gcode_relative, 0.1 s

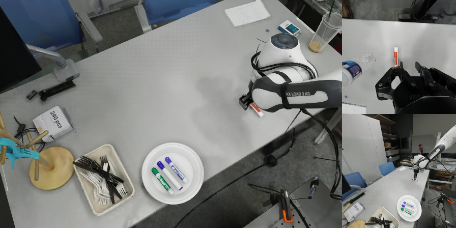R 533 -242 83, 0 -1 -100, -3 100 -1, 48. Camera 277 276 934, 40 -24 -89, -53 -85 0

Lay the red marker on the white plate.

G91 G1 X0.5 Y-5.9 Z-1.7 A0.0 B0.0 C0.0 S47.8
